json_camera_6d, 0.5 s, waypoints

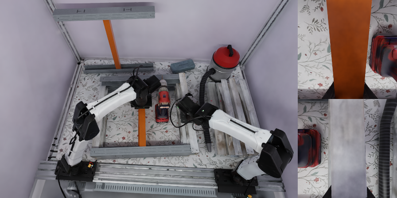R 202 84 899, 2 4 100, 100 -6 -1, 33. L -35 39 922, 1 36 93, 100 -4 0, 30. Camera 955, -1 -49 -87
{"right": {"position": [0.202, 0.084, 0.899], "rotation": [-0.060, -0.997, 0.044, 0.998, -0.060, -0.014], "gripper": 0.033}, "left": {"position": [-0.035, 0.039, 0.922], "rotation": [-0.033, -0.932, 0.361, 0.999, -0.035, -0.001], "gripper": 0.030}}

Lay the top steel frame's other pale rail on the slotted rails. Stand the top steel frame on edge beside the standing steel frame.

{"right": {"position": [0.234, 0.085, 0.898], "rotation": [-0.103, -0.993, 0.061, 0.969, -0.114, -0.219], "gripper": 0.010}, "left": {"position": [-0.039, 0.038, 0.923], "rotation": [-0.039, -0.931, 0.364, 0.999, -0.040, 0.004], "gripper": 0.009}}
